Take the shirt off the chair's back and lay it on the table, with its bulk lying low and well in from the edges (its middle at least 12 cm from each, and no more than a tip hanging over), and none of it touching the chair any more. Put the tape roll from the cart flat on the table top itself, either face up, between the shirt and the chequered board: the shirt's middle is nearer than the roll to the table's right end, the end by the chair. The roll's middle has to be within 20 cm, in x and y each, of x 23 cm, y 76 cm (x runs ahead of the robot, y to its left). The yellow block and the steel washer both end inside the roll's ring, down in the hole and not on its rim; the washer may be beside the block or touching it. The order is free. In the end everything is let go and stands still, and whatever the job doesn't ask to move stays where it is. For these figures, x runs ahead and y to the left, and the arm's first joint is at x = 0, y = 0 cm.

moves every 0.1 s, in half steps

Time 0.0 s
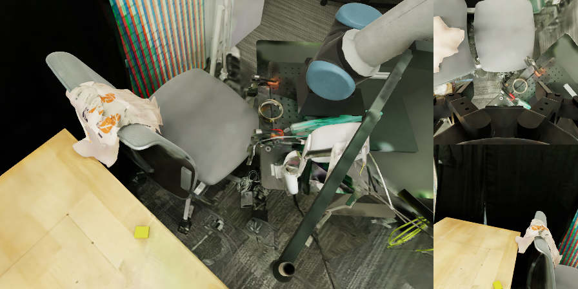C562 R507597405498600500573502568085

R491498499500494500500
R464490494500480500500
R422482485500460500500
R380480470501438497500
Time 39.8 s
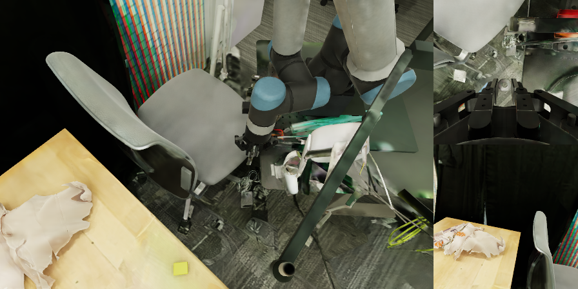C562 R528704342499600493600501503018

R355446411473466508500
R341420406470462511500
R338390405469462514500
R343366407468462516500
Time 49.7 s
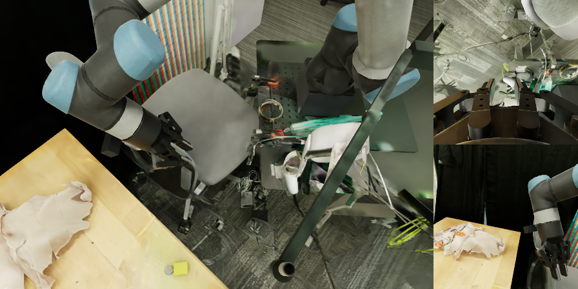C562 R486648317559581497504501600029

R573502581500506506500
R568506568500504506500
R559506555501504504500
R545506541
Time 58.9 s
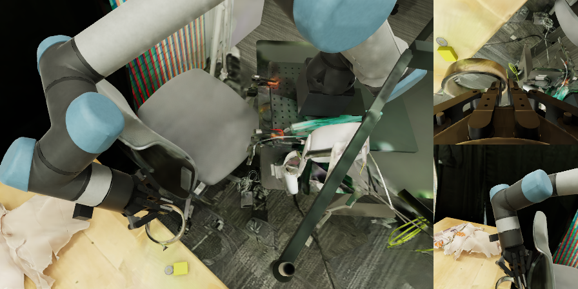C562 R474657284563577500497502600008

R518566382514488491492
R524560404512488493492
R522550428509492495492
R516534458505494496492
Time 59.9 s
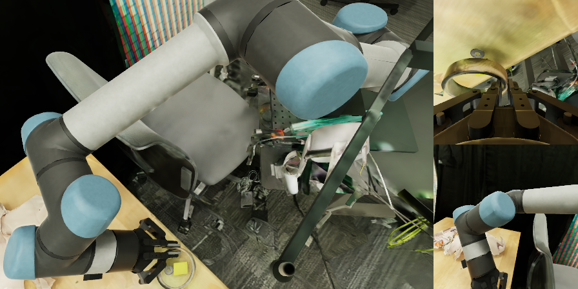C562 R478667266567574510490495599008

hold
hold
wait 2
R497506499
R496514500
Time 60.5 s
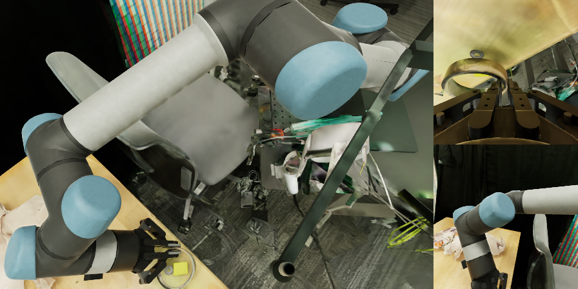C562 R478668266567574510490495599008

R496520500
R498520501
R498520501
R501522502
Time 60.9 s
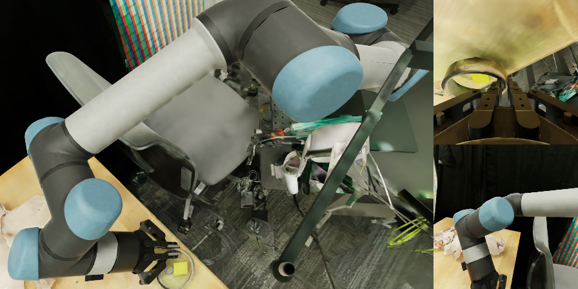C562 R478671266566574510490495599008

R501520502
R501516502
R501510502
R501508502
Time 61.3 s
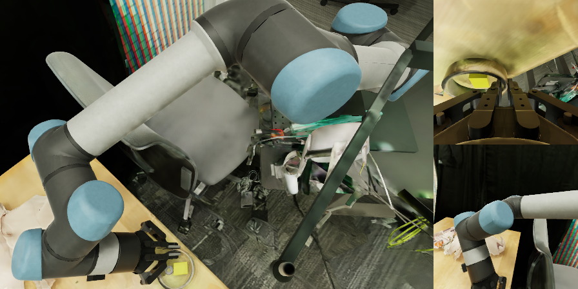C562 R478673266566574510490495599008

R501506502500500500514
R500506500500500500512
R501504502500500500512
hold
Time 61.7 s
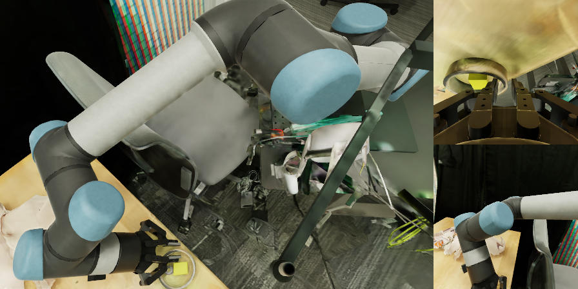C562 R478674266567574510490495599020

R500494500
R499484498
R499474498
R500468500
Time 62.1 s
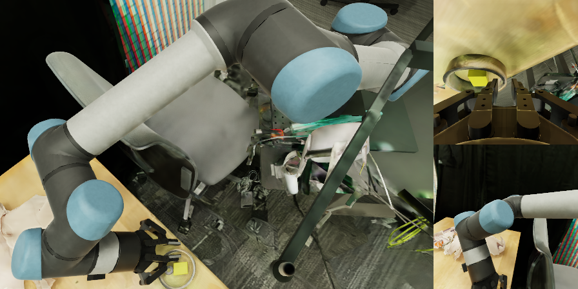C562 R478672266567574511489495599020

R497462499500500500525
R499462498500500500525
R497472497501500502523
R499486498499500503511
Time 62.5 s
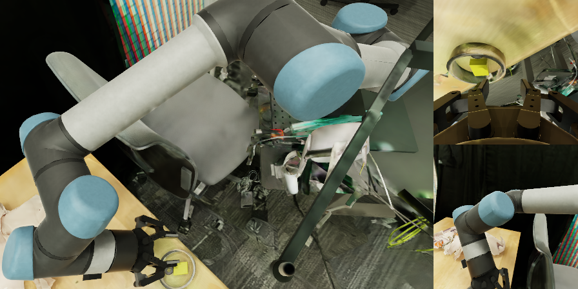C562 R478667266567574511490495599045

R497492499
R499492498
R499492498
R499492498
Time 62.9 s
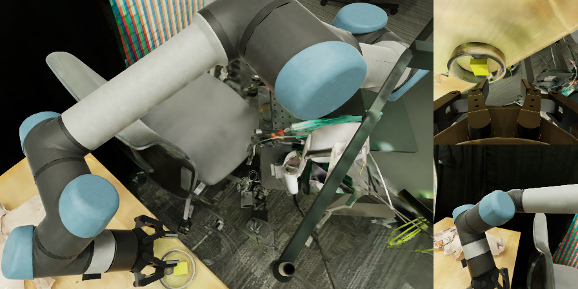C562 R478667266566574511489495599045

R499494498
hold
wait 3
R490490502
R466466506497500499500
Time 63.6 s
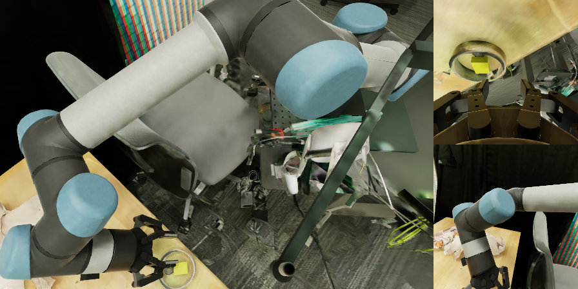C562 R477665266566574510490496599045

R439440514496500500500
R423426523493500498500
R431430528493500498500
R452452525
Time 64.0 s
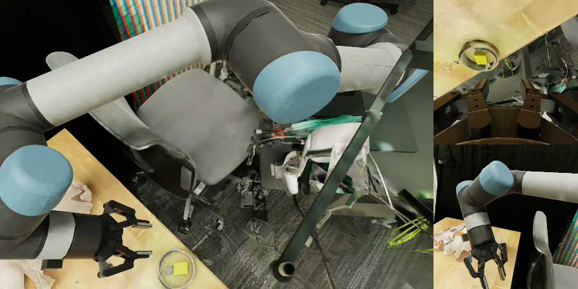C562 R465651269566574507490500599045

R480482514
R493504505
R499510503
R499510503
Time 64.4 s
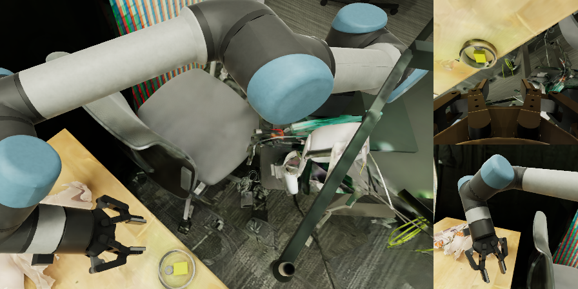C562 R463649270566574507490500599045

R501510502
R499510503
R499506503
R499504503
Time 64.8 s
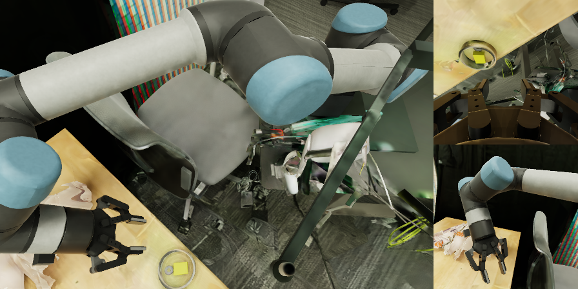C562 R463650270567574507490500599045

hold
hold
hold
hold
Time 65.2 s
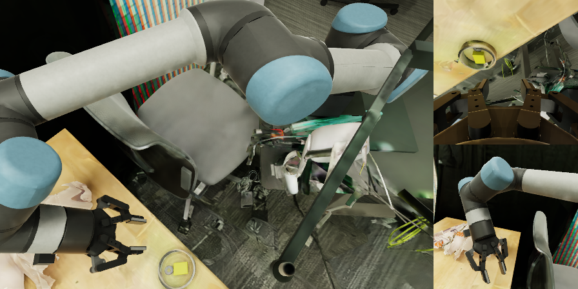C562 R463650271567574507490500599045

hold
hold
hold
hold
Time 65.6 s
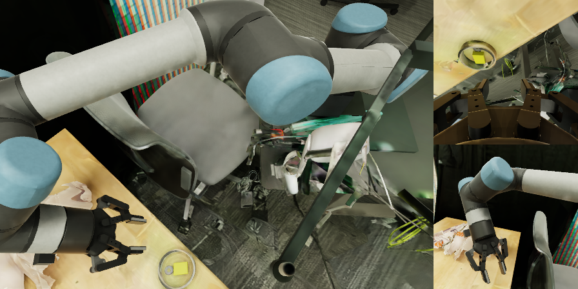C562 R463650271567574507490500599045

hold
hold
hold
hold
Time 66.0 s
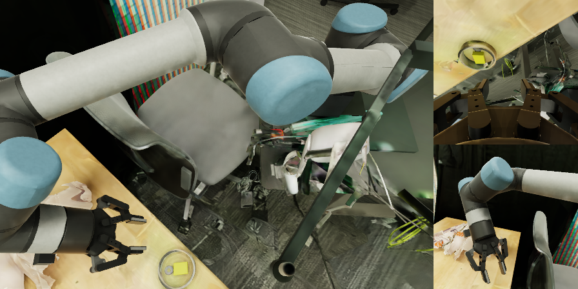C562 R463650271567574507490500599045

done
